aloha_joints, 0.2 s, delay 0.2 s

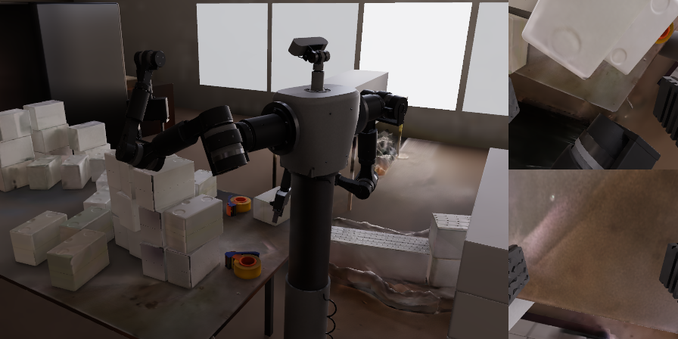R joints -88 81 68 -108 15 95 -5, 375 -183 116, 13 17 -98, 51 -86 -8, 80. L joints -151 -77 115 -109 -74 149 -28, 468 393 604, -6 -3 -100, -69 -73 6, 80. Camera -1026 1155 1064, 72 -61 -34, -65 -76 0
[-2.635, -1.342, 2.010, -1.902, -1.288, 2.601, -0.488, 1.00, -1.536, 1.417, 1.186, -1.883, 0.262, 1.663, -0.086, 1.00]

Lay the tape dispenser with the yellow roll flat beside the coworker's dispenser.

[-2.635, -1.342, 2.010, -1.902, -1.288, 2.601, -0.488, 1.00, -1.570, 1.536, 0.965, -1.840, 0.164, 1.484, -0.142, 0.94]
